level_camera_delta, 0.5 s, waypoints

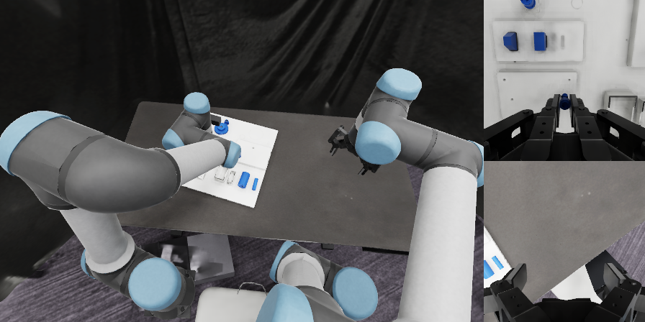R 319 657 404, -1 100 -2, 72 -1 -69, 85. L -120 897 578, 0 100 0, 95 0 -30, 12. Camera 963, 2 85 52, 100 -3 0

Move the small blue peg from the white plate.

R500500500 L490506493500500500488
